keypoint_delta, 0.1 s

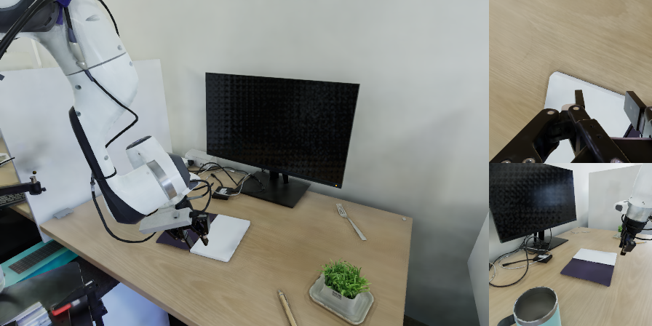R -142 545 646, 32 94 8, -94 31 13, 46. Camera 620, 0 41 91, 100 1 0

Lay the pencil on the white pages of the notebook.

R542508472490508502479502495
